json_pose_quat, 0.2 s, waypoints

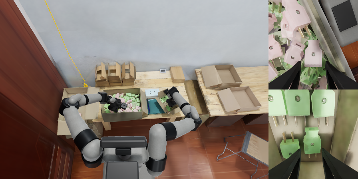R 443 -366 43, 3 -5 -100, 47 -88 6, 36. L 386 74 79, -13 -28 -95, -91 41 0, 42. Camera -163 -34 1239, 54 -2 -84, -2 -100 1
{"right": {"position": [0.443, -0.366, 0.043], "rotation": [0.030, 0.970, 0.242, 0.009], "gripper": 0.036}, "left": {"position": [0.386, 0.074, 0.079], "rotation": [0.132, 0.538, -0.828, 0.083], "gripper": 0.042}}

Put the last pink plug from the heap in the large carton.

{"right": {"position": [0.443, -0.365, 0.080], "rotation": [0.030, 0.970, 0.240, 0.009], "gripper": 0.037}, "left": {"position": [0.385, 0.073, 0.076], "rotation": [0.132, 0.540, -0.827, 0.080], "gripper": 0.039}}
